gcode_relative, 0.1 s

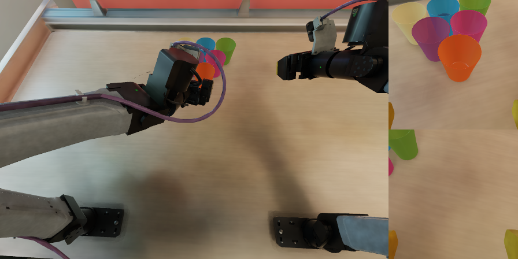R 440 -271 179, 72 19 -67, 26 -97 0, 80. L 385 35 163, 81 -22 -55, -26 -96 -1, 92. Camera 53 -2 549, 41 4 -91, 4 -100 -2

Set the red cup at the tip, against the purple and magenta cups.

T1 G91 G1 X0.0 Y0.0 Z0.0 A0.0 B0.0 C0.0 S79.1
T2 G91 G1 X0.2 Y-0.2 Z0.8 A0.0 B0.0 C0.0 S93.0
